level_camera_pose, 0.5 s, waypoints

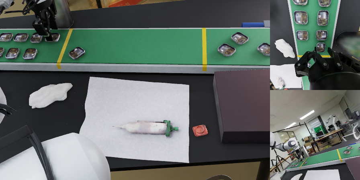R -353 675 847, 0 100 1, 13 -1 99, 54. Camera 748, -8 76 64, 99 11 0
R412669462500600501513499599054

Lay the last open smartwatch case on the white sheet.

R421662452500600500539501592068
